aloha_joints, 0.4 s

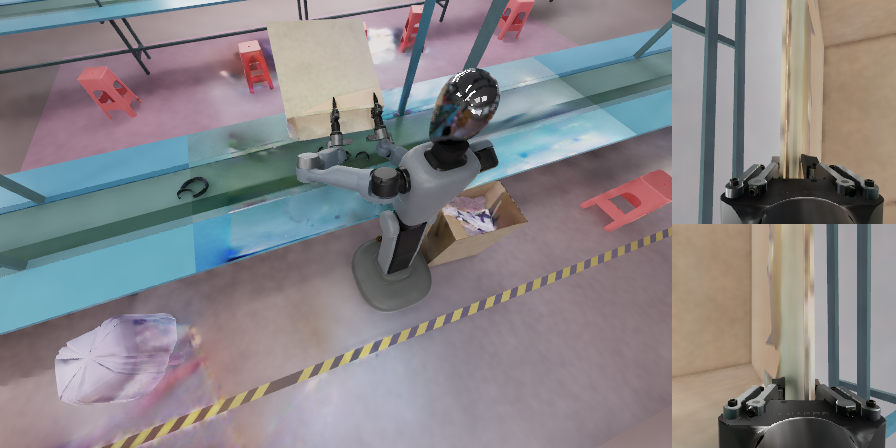R joints -36 85 -5 78 -74 -32 34, 668 -50 350, 79 -2 61, -61 -4 79, 19. L joints 167 45 -101 -84 -4 34 -71, 681 183 367, 78 -18 59, 61 1 -80, 19. Camera -431 550 1150, 44 -15 -89, -33 -95 0
[2.908, 0.790, -1.763, -1.471, -0.070, 0.602, -1.248, 0.18, -0.630, 1.490, -0.084, 1.366, -1.288, -0.567, 0.593, 0.18]

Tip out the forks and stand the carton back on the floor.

[2.664, 0.825, -1.635, -1.480, -0.200, 0.556, -0.928, 0.00, -0.498, 1.472, -0.077, 1.403, -1.262, -0.584, 0.205, 0.00]
